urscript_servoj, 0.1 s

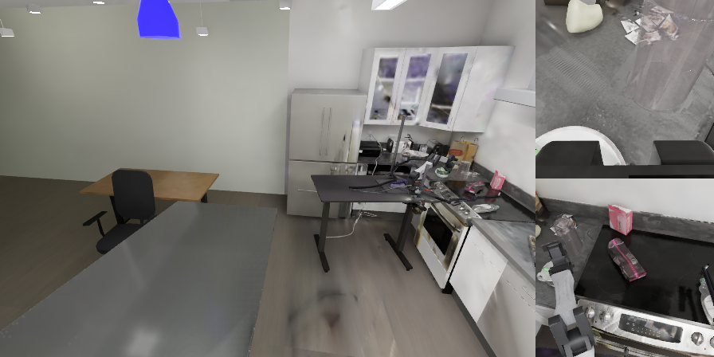R joints 36 158 140 -21 -3 -3, 548 402 65, 60 51 -62, 64 -77 0, 10. Camera -1132 -2548 1230, -13 90 -42, 99 14 0
servoj([0.6203, 2.7564, 2.4446, -0.3591, -0.0602, -0.0466])
rq_move(221)

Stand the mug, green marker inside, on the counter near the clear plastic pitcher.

servoj([0.6202, 2.7372, 2.4545, -0.3354, -0.0623, -0.0428])
rq_move(255)
